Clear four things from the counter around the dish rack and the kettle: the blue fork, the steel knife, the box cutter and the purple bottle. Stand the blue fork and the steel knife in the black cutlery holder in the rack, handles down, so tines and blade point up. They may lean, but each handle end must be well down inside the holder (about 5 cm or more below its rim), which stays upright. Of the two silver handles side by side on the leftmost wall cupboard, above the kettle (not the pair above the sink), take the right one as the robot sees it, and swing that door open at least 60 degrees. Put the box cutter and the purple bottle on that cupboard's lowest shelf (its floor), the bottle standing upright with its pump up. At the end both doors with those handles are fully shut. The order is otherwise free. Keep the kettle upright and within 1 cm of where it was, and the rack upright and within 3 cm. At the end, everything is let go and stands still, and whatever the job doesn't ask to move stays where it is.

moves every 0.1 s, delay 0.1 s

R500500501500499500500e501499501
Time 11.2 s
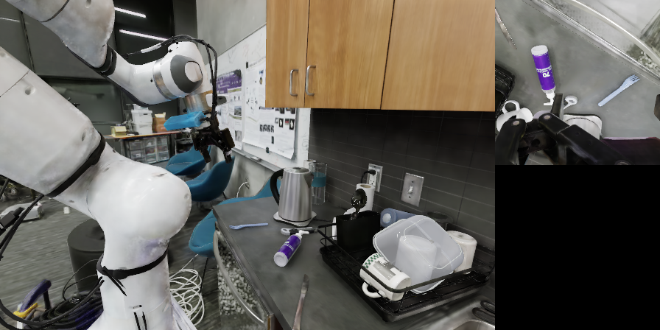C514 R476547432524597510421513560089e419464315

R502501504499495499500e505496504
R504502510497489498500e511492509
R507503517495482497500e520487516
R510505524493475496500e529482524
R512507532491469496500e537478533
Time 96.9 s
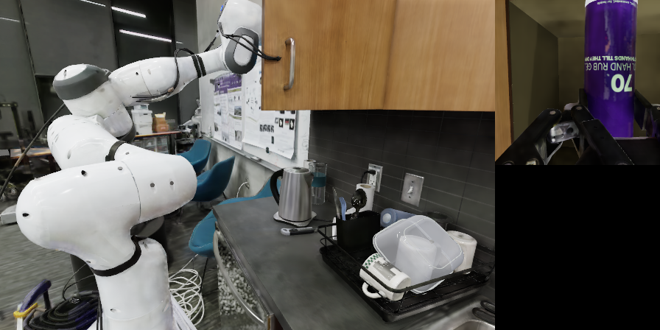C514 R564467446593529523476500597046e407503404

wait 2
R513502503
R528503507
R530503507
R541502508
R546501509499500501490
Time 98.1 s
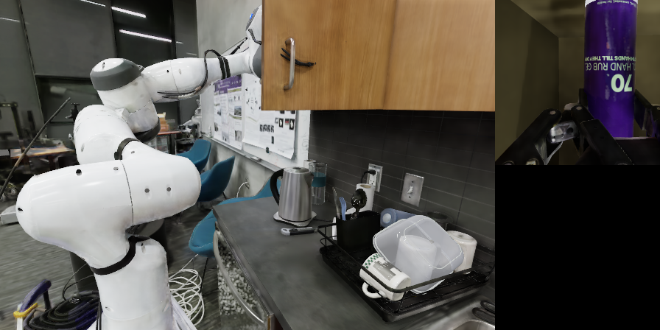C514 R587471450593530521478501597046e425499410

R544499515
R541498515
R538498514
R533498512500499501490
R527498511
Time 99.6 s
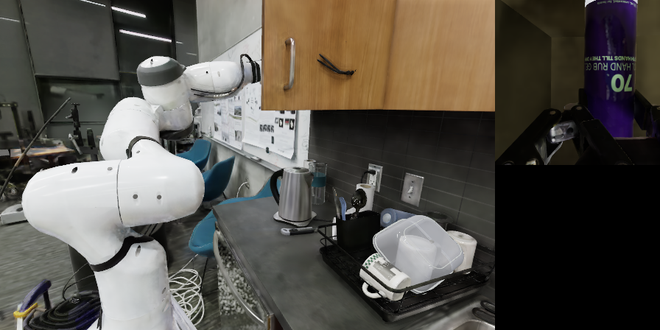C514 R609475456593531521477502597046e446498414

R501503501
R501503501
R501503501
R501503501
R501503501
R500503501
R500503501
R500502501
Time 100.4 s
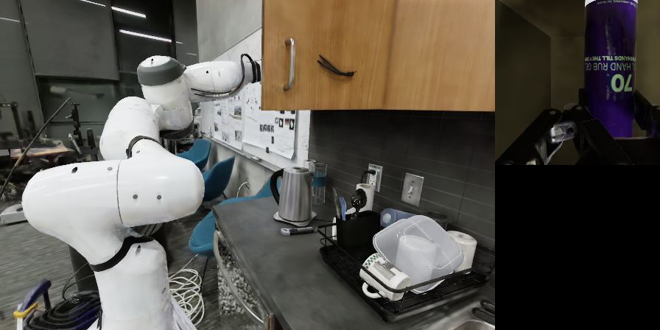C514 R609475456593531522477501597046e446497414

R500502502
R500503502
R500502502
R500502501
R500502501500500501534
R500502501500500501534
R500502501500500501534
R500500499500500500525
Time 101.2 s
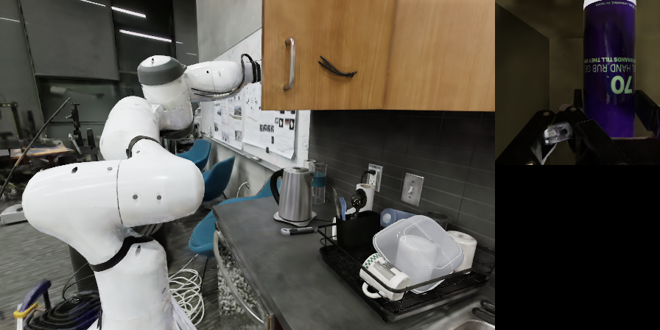C514 R609477457592532522476501597066e447497414

R500496497500500499514
R500494496
R499494497
R499495497
R499496498
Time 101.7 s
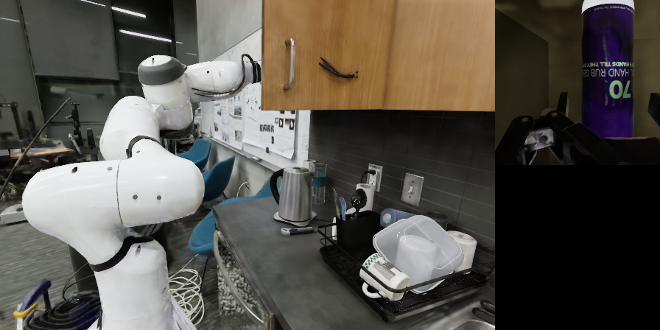C514 R609477457592532522476500597080e447497414

R499498499
hold
hold
hold
R488500498
R478501495
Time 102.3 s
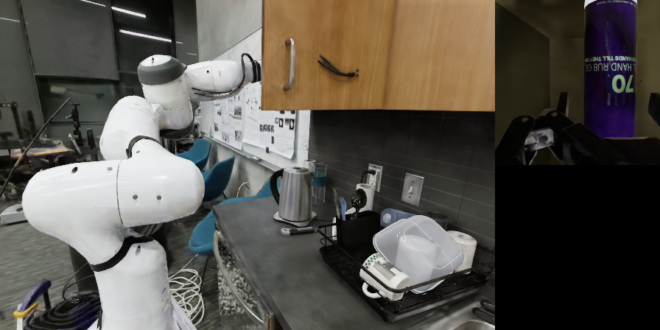C514 R609476457592531522476501597080e445497413

R463501492500500501500
R452502488
R460505488
R458506487499501504495
R458506485497502506495
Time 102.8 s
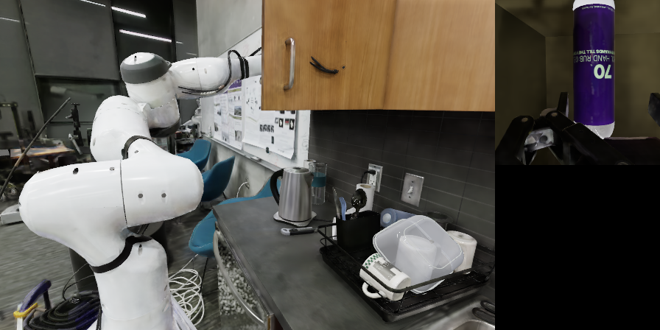C514 R597473457592531525474499597080e435495411

R454504483496503507495
R449503482496504507495
R446503482497505507495
R445504482497505507495
R446505481497506506500
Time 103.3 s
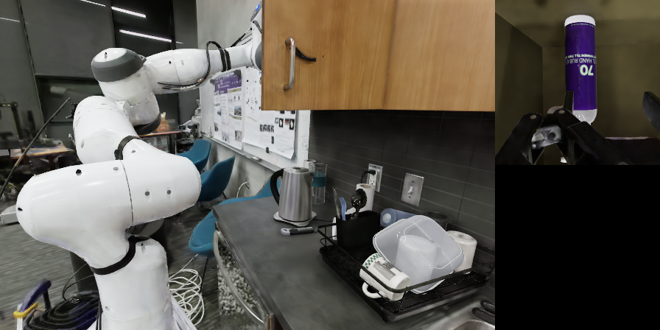C514 R580471455588539527471499596070e422494407

R447505480497507506500
R450505480497507506500
R464507481497507504500
R469507481497507503493
R474508481497507503493
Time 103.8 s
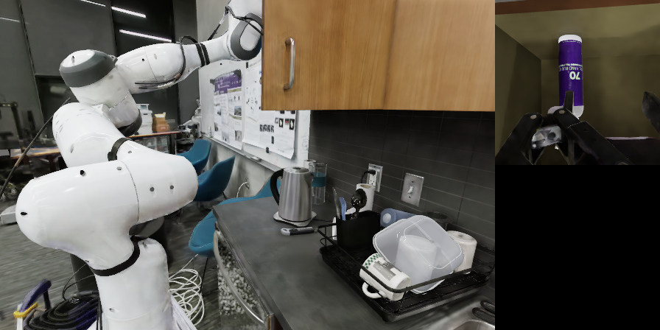C514 R564469453585545527470499596070e411496402

R476508481497507503494
R477507483498507503500
R480507484498507502500
R482507484498507502500
R484508484498507501500
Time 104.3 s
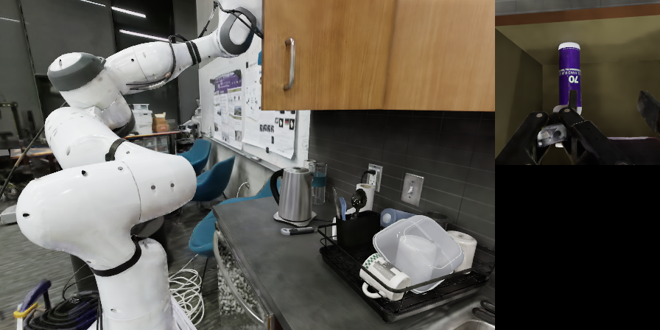C514 R557468452584548526471498596063e407497400

R485508484498507501500
R485508484498507501500
R485508484498507502500
R487508484498507502500
R490508485498507501500
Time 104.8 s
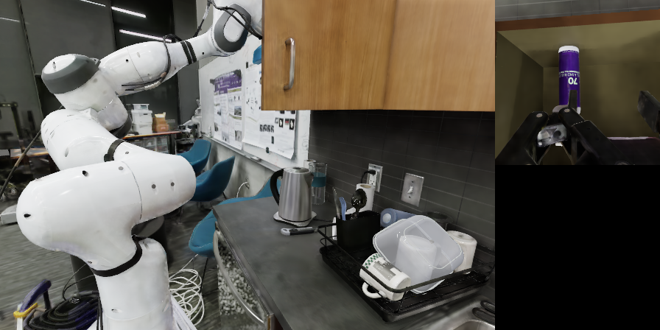C514 R554468452583549526471498596063e405498400

R493509485498506501500
R495509486498506500500
R495509485498506500500
R495509486498506500500
R495508488498506500500
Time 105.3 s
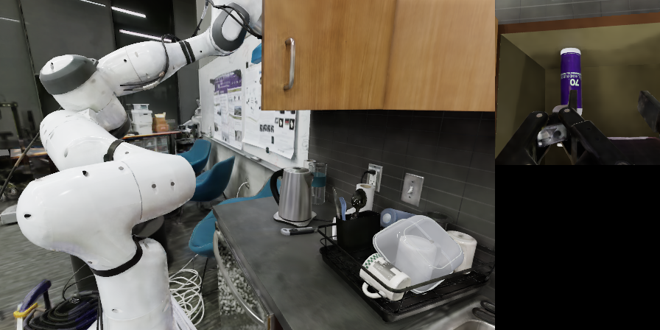C514 R553469450583550524473499596063e404499399

R495505492499504500500
R497502496
hold
hold
R502499501
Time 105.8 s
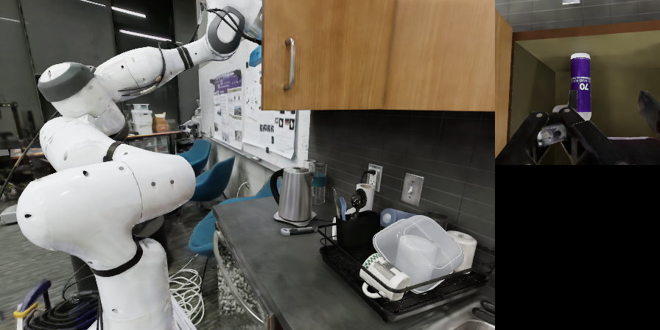C514 R551470448585550520477500597063e403502400

R502499501
R502499501
R502500502
R502500502
R502500502
R502500502
R502500502
R504505504e503496500
R510522512499499503500e506497503
R518548522497499506500e511499507
R525579533496500510500e516501512
R530607540496500513500e521504517
R531629543496500515500e524507520
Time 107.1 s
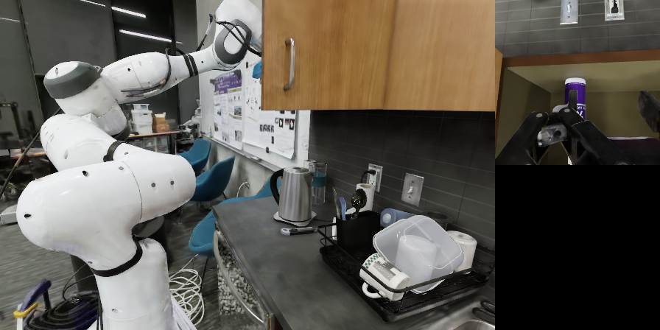C514 R556491454579560517477503597063e405503402

R523594533499500510500e519506516
R517604532499500511500e520507516
R507619532500500514500e520506514
R495646535500499519500e522506514
R495609528502499514500e517503511
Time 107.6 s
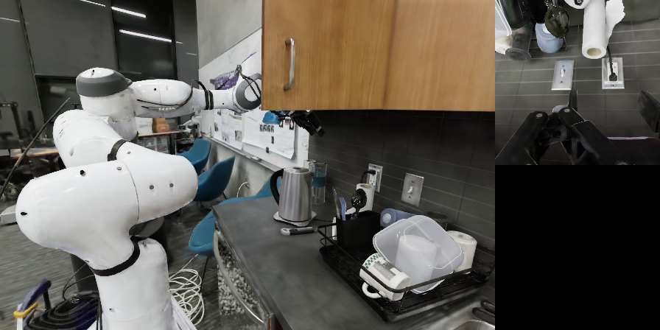C514 R561540464565575510478506597063e412506408

R487612524502500515500e518504511
R477613521503501516500e517503510
R463625520503501519500e518502509
R456624517503502518500e517502508
R455606514503502516500e515502507
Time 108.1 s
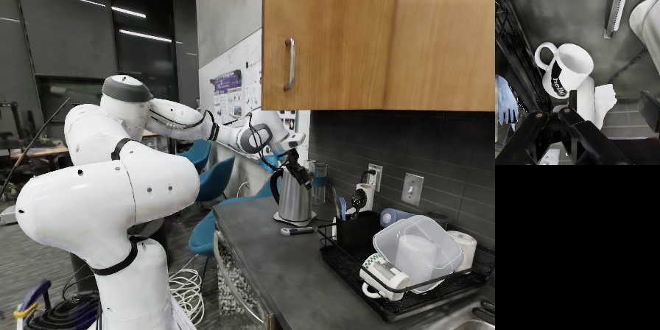C514 R550589468548588505479506598063e416509412

R461580512504502513500e512500505
R472549512505502509500e510497503
R485521512505501506500e508494501
R494505512506501504500
R498498511506501502500
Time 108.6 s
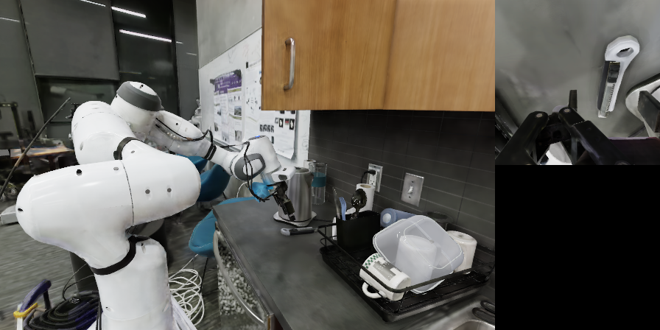C514 R540611469538592503480505598063e419511414

R499498510506501502500
R498499509505500502500
R498500509504500501500
R499500507503500501500
R500501505
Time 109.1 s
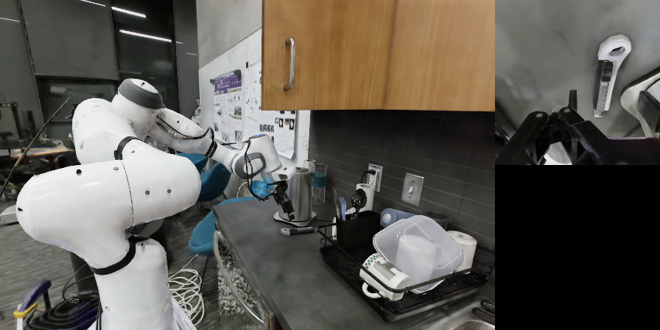C514 R540610470537593506481501598063e420510413

R501501503
hold
hold
hold
hold
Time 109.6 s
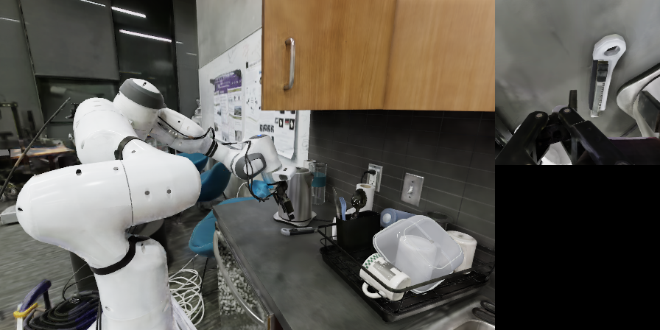C514 R540610471536593507481500598063e420510414

hold
hold
R506510501500500500493
R512521502500501500493
R518531504500501499488
R522534504499502499495
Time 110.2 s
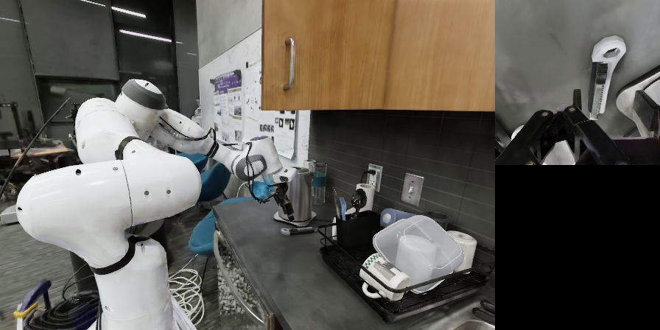C514 R541614472535593508481499598056e423511415

R522529503499501498495
R520527502498501497500
R517525502498501496500
R513523502497501496500
R511519501497500496500
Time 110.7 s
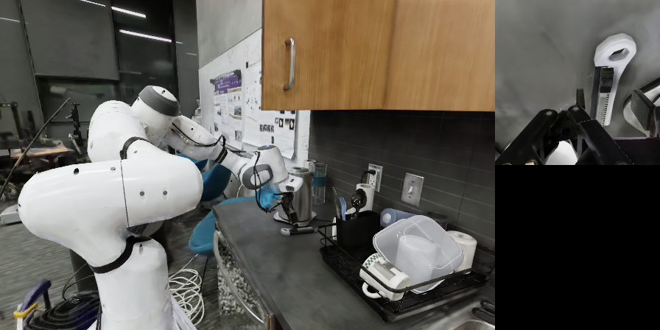C514 R545622473534594508483497598051e429514418

R509517500498500496500
R508516499498501496500
R507516499498501497500
R507515499498500497500
R508514499498500497500
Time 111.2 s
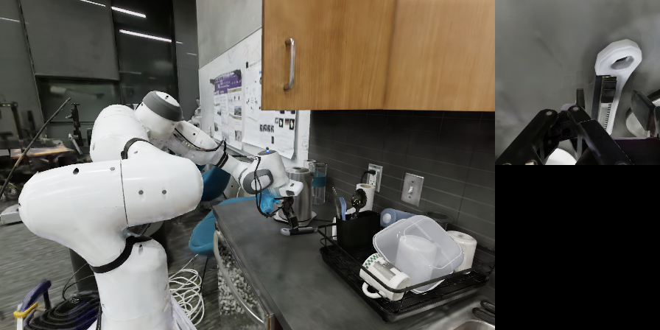C514 R546626473534594508483498598051e430517419

R508515498498500496500
R508512498498500496500
R508510498497500496500
R507508498497500497500
R507507499498500497500
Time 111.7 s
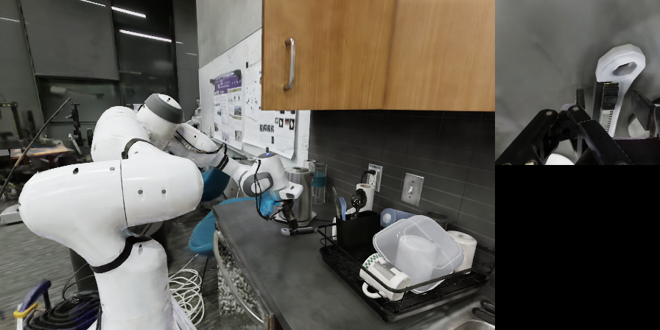C514 R546628473534594508483498598051e431519419

R507506498498500497500
R507506498498501497500
R506506498498500497500
R505504498498501497500
R504502499
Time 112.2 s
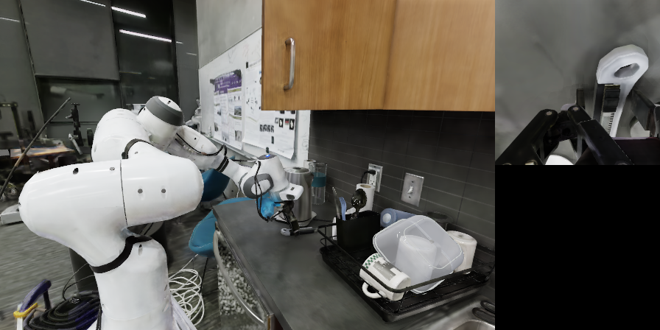C514 R547630473536593507482500598051e431521420

R502499500
R500497500
R497497500
R496497499
R496498499
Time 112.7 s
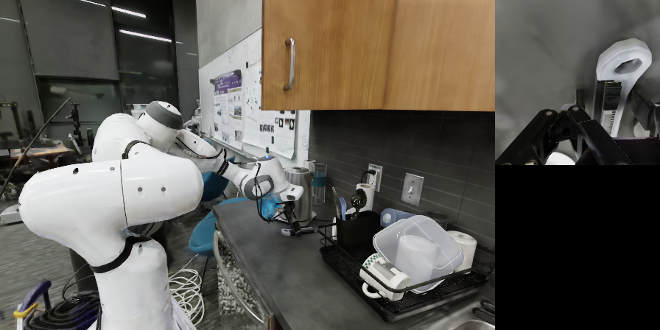C514 R549630474538592506483500599051e430523420

R496499498
R497500496
R498500496
R499500496
R499500496
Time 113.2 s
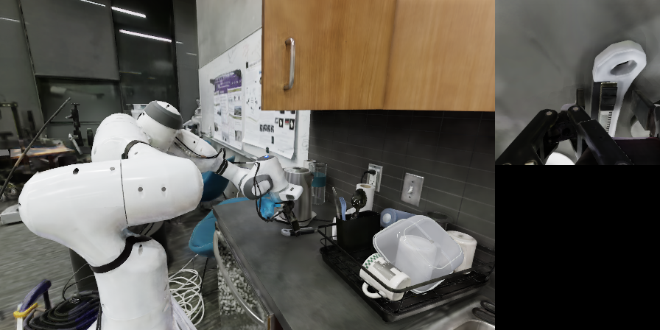C514 R548630474538592506483500599051e430523420

R499499498
R498499499
R498499500
R498499500
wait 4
R499499500500499501460
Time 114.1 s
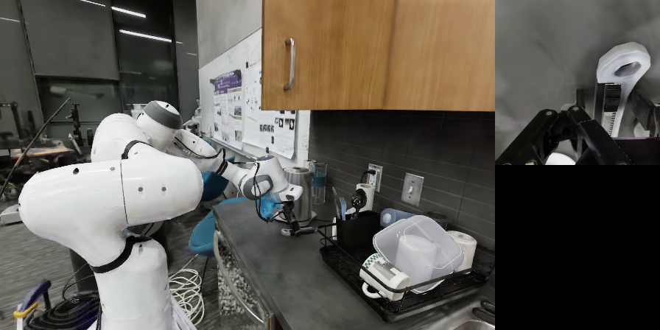C514 R548630473538592506483501599051e429523420

R499499500500499501460
R499499500500499501460
R499499500500499501463
R500499500500499501463
R500500500500499501463
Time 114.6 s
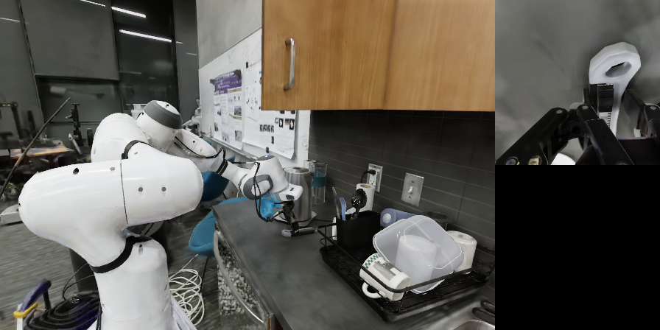C514 R548630473537593506483500599037e430523420

hold
hold
hold
hold
R502485496
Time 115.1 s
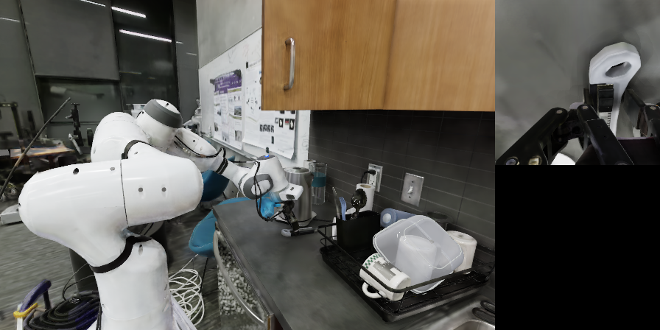C514 R548629473537593506483500598037e429521420

R502469492
R501449488
R498435484
R490426484501499499490
R483423485
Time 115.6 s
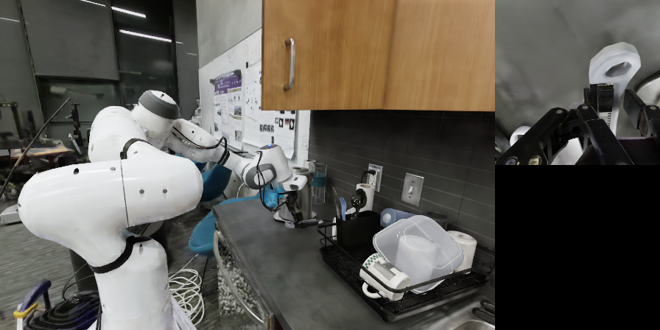C514 R551613470538592507482500598037e427513417

R478423486501497498490
R475423487501497497490
R476422488501496496490
R477422488500497496490
R478421489500497496490
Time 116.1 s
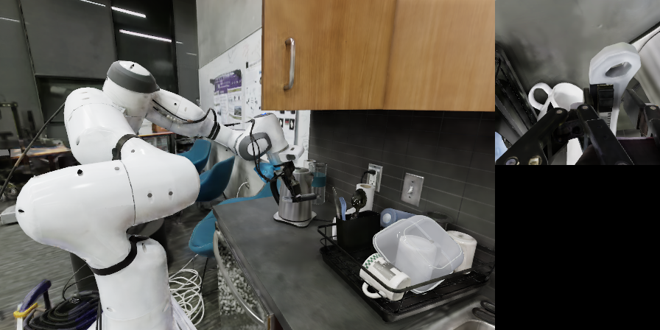C514 R544584465540591510478499598037e417498407

R480421491501497496490
R481420493502497495490
R482419494502497495490
R484418495502497494490
R486417497501497494490
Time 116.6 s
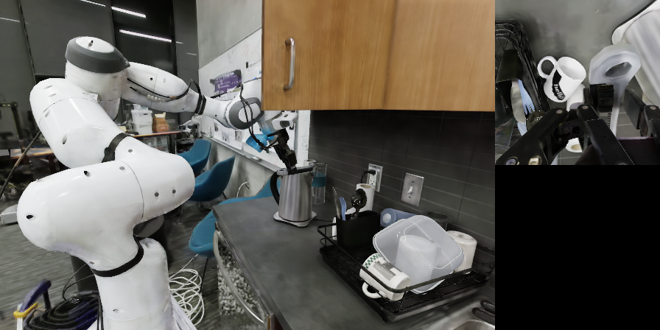C514 R539555461542590513474498596037e408489395

R489415499501497494490
R492414501501497493490
R496411505502497493490
R499409508502496493490
R503408511501495492490
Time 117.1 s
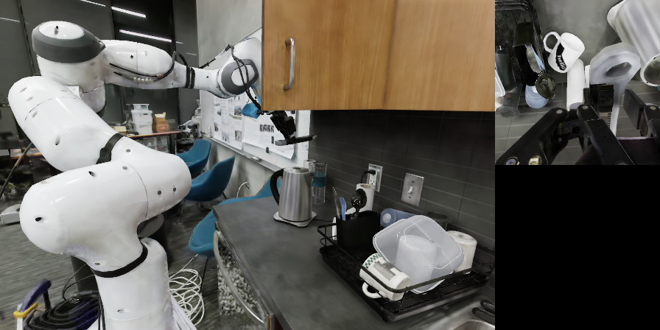C514 R537527458546587516471498596037e405484388

R506408512501495492490
R510409515501495492490
R515408516501495493490
R512431515501496494490
R515432516501496494490
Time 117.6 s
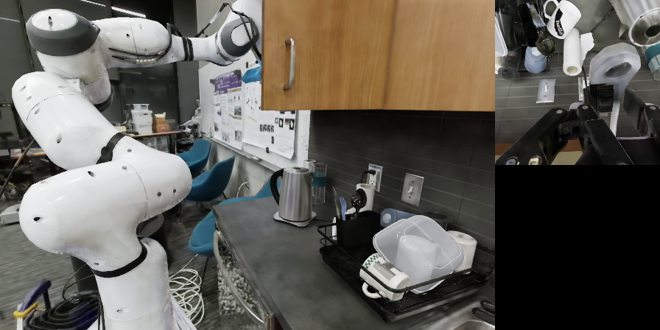C514 R541498459551584521466498594037e410480387

R517429517500496493490
R519426518500496493490
R519425519500496493490
R516435518500496494490
R513446519500497494490
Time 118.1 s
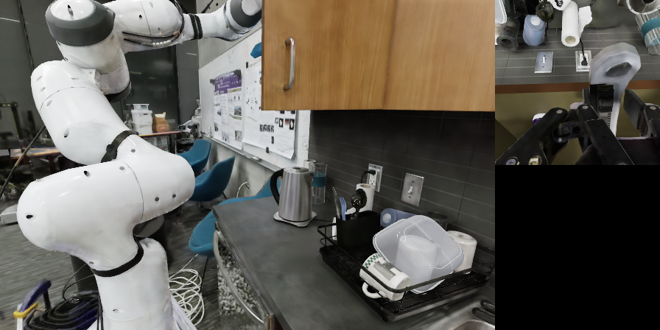C514 R550478460554581523462498593037e420474387

R506462518500498495490
R499474517499498496490
R494482515499499496490
R493486514499499496490
R493487514499500496490
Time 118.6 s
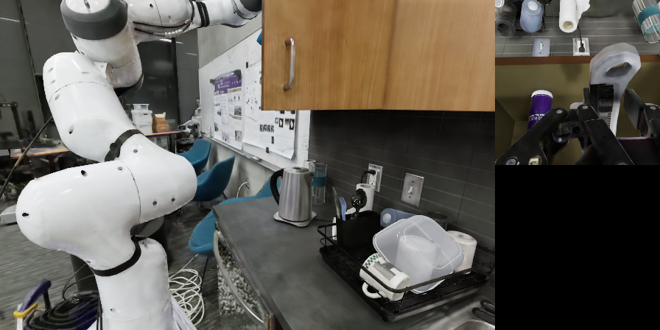C514 R553472461554581525460498592037e426471387

R493487513499500496490
R494488511499500496490
R497492507499501497490
R499496502
hold
